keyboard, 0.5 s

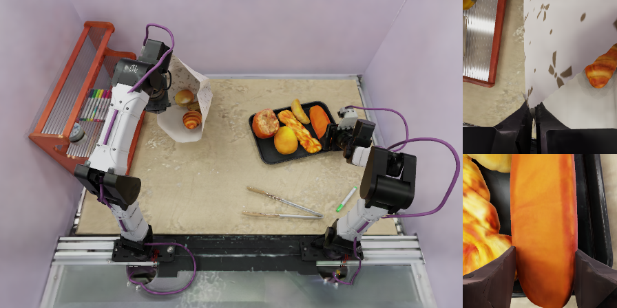R 380 941 567, -20 58 79, 98 13 15, 53. L -222 683 517, -20 85 48, 98 13 17, 4. Camera 977, 0 88 47, 100 0 0

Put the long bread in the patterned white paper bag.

R> d6 r51 s27 x41 L> x4
